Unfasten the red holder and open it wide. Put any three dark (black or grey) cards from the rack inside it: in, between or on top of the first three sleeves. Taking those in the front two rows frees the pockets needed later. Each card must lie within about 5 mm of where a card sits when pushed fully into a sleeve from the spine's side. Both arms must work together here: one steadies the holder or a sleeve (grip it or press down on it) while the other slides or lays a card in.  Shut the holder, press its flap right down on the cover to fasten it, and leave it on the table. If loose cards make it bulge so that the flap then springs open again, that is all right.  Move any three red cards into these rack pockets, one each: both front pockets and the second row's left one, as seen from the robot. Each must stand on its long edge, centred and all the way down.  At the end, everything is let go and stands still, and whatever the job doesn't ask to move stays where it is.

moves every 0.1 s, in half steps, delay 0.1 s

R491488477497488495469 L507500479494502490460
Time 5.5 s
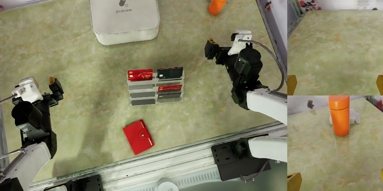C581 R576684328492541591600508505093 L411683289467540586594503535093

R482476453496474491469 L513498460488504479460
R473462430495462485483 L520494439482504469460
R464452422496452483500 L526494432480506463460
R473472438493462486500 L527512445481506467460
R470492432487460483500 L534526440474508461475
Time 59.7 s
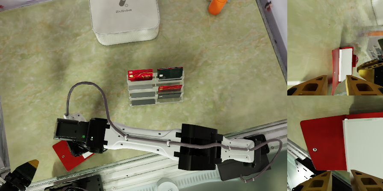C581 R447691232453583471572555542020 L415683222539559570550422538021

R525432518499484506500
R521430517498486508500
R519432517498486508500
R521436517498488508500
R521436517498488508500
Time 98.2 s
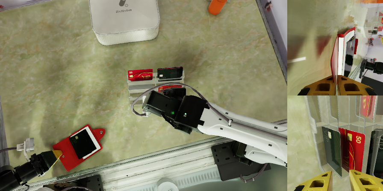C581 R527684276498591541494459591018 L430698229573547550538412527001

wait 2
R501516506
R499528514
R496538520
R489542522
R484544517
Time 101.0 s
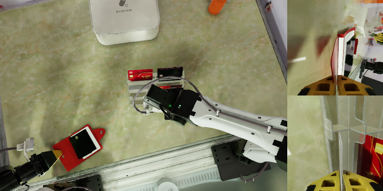C581 R527694274498596527493473596000 L430698229573547550538412527001

R505484497
R504468491
R504444484
R501424480
R489416475497504505500
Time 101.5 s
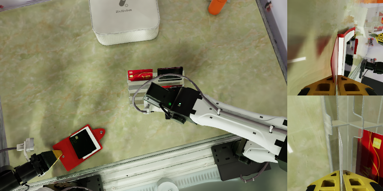C581 R528691274501597525493475597000 L430698229573547550538412527001

R476418468494508509500
R453442463483518513500
R437466459472526514500
R452488467473524508500
R445504463470526507500
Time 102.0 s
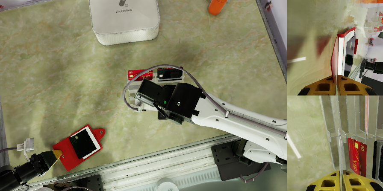C581 R519678272494598519502481598000 L430698229573547550538412527001

R440504456465528509500
R445498463473522510500
R435496461470524514500
R432496456466528513500
R441496462471522510500
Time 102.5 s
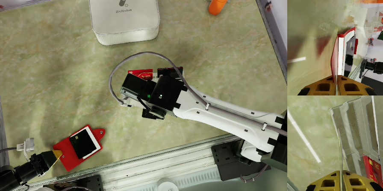C581 R508678268489599504517497598001 L430698229573547550538412527001

R436498457469524511500
R433496450464528512500
R418494446460532515500
R408494444457534519500
R408494442455534518500
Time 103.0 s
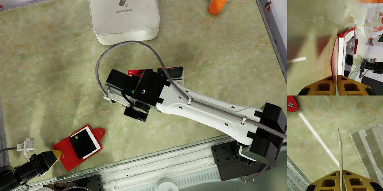C581 R495677264480597489533517593001 L430698229573547550538412527001

R405492441454536520500
R400490443456536523500
R396488444456536523500
R392484445457536525500
R387482448457536527500
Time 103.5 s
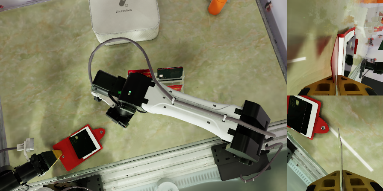C581 R481676256467590472550542576001 L430698229573547550538412527001

R387482448457536527500
R384480449456536529500
R382482449456534529500
R383484447458532530500
R397504446468524524500
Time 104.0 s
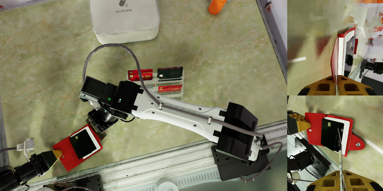C581 R464676249450578463559562551001 L430698229573547550538412527001

R416520446475516519500
R442522458482510514500
R457528462490504510500
R467532466492502508500
R471534467494500507500
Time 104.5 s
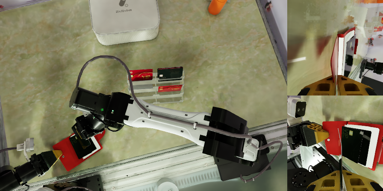C581 R453678243441570461559571538001 L430698229573547550538412527001

R477538466497498505500
R482536469497498505500
R485534474
R486528478
R487528477
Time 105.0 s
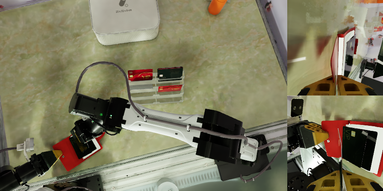C581 R452682240440569460558572537001 L430698229573547550538412527001

R487528475
R490532473
R489532475
R488528479
R489524483
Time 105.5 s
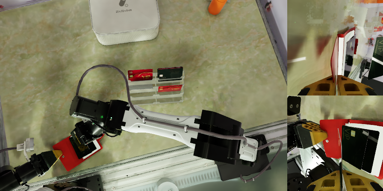C581 R451684239440569459558573537001 L430698229573547550538412527001

R489520483
R491520484
R491520484
R491520484
R493516486
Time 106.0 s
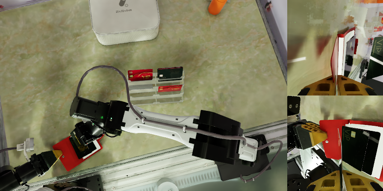C581 R451685238439568459557573537001 L430698229573547550538412527001

R494508490
R494500499
R495496503
R497498503
hold
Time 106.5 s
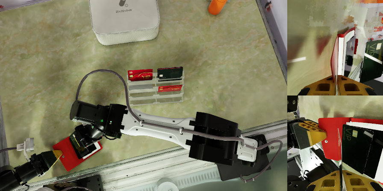C581 R450687236439567458556574537001 L430698229573547550538412527001

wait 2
R495508495
R486516489
R480524481
R473526475
R471512481
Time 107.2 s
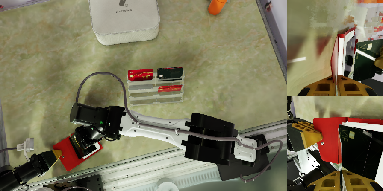C581 R449691235440569458558573537001 L430698229573547550538412527001

R470498489
R470488497503502507500
R471488500503502507500
R478486499503502507500
R482484498503500507500
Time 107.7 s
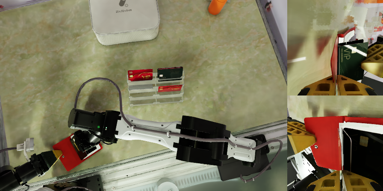C581 R447695232441569458559572537001 L430698229573547550538412527001

R487484501
R489484504
R493484505
R496486507
R498486508
R502486509
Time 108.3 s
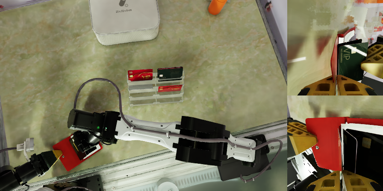C581 R447695232440569459558573537001 L430698229573547550538412527001

R506488512
R509488512
R512486511
R512482509
R514482509
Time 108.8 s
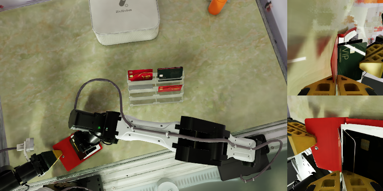C581 R447696232440568459557573537001 L430698229573547550538412527001

R516482512
R518482512
R520482513
R518482512
R518480512
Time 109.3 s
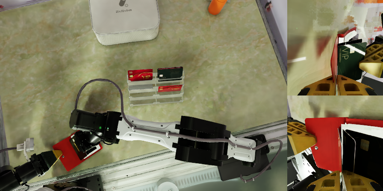C581 R447696232439567459556574537001 L430698229573547550538412527001

R518480512
R518480512
R516480512
R511480507
R505482503
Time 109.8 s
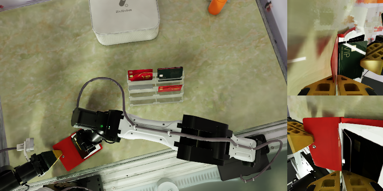C581 R449696234440568459557573537000 L430698229573547550538412527001

R500486500
R497488497
R494490499
R494490499
R494492499
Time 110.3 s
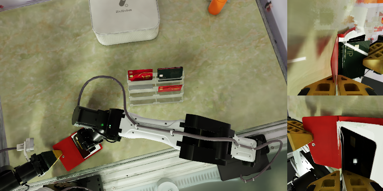C581 R450695234441569459558572537001 L430698229573547550538412527001

R494490499
R494492499
R494494499
R494496499
R494496499
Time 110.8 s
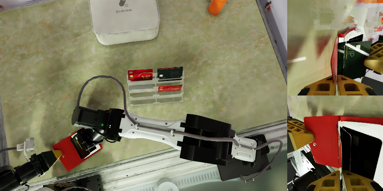C581 R450694234440569459558573537001 L430698229573547550538412527001

R494496499
R494496499
R494496499
R496496499
R496498499
hold
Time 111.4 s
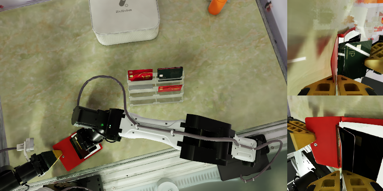C581 R449694234440568459557573538001 L430698229573547550538412527001

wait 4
R500496498
R500494498
R500490498
R500486498
R500482498
R500478498
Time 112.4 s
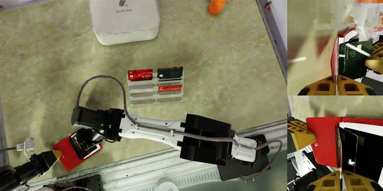C581 R449694234439568459557573538001 L430698229573547550538412527001

R493476494504500493500
R486478491510500484500
R480482487513502478500
R485508484517502471500
R506554483514502464500
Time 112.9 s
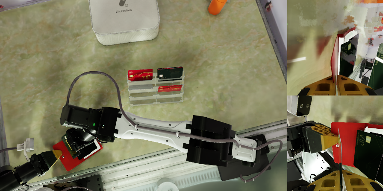C581 R443681234437567461554574540001 L430698229573547550538412527001

R517590487514502456500
R522602495513504452500
R515590497514506456500
R515578495512504464500
R520578494511502470500
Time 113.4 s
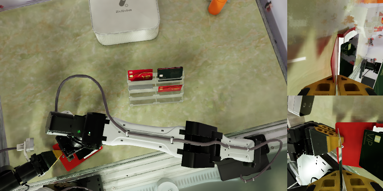C581 R440681232444575465561566544001 L430698229573547550538412527001

R521582497508502473500
R520584501508504475500
R518580500505504477500
R516576500505502479500
R516576500505502479500
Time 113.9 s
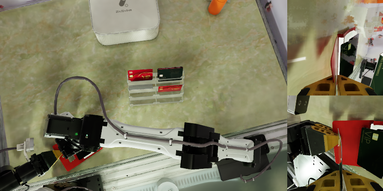C581 R441681231447577466563563545001 L430698229573547550538412527001

R516576500505502479500
R516576500505502479500
R515568499504502480500
R511542498503502488500
R504512499
R498492502
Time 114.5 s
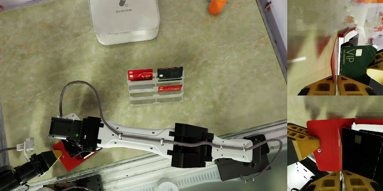C581 R444692231455583468570556545001 L430698229573547550538412527001

R498490502
R498490502
R498490500
R498490502
R498490502
R498490500
R498492500
R498492500
R500492500
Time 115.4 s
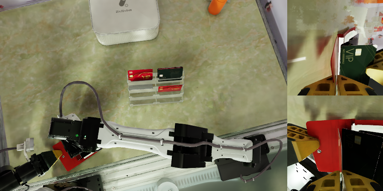C581 R443692231454583468570555546001 L430698229573547550538412527001

R498490500
R498490500
R498488500
R498488500
R498488500
R498488500
R498490500
R498490500
R500494500
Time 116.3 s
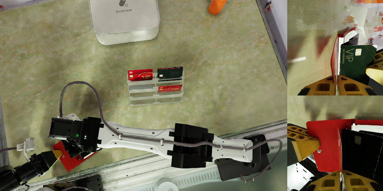C581 R443692231454583469569556546001 L430698229573547550538412527001

hold
hold
hold
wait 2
R505488503498500502500 L500500500500500500520
R511474507497500505500 L500500500500500500520
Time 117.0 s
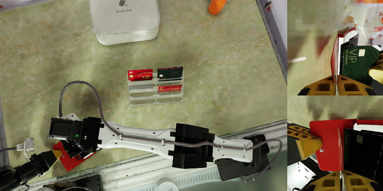C581 R443691231453583469569556545001 L430698229573547550538412527003

R523462516494498509500 L491494494500500500514
R530454523491498514500 L482488488
R543464538490498516500 L477478483501506506510
R551480557490498518500 L475470482504514511510
R535494547493498515500 L487474485502516511506
